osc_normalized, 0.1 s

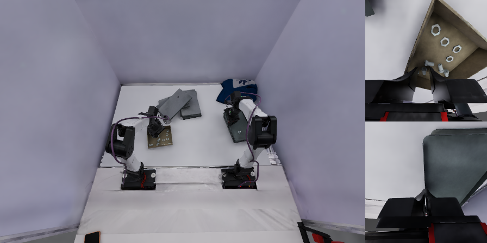R 321 -288 76, 10 7 -99, 18 -98 -5, 2. L 276 228 22, 14 -19 -97, -80 -61 1, 34. Camera -167 40 969, 50 -1 -87, -1 -100 0

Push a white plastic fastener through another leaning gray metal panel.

[0.002, -0.001, -0.001, 0.000, 0.000, 0.000, 1.00, 0.000, 0.000, 0.000, 0.000, 0.000, 0.000, 0.26]
